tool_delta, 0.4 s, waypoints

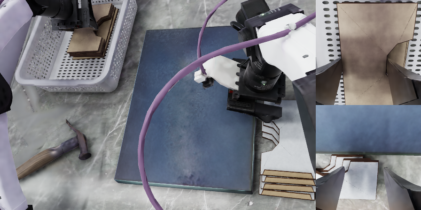R 22 676 342, -30 95 3, 17 2 99, 61. L -428 670 664, 11 83 55, 99 -2 -17, 67. Camera 717, -26 84 47, 95 30 0

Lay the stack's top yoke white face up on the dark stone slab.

R497500506499499500501 L500500500500500500460
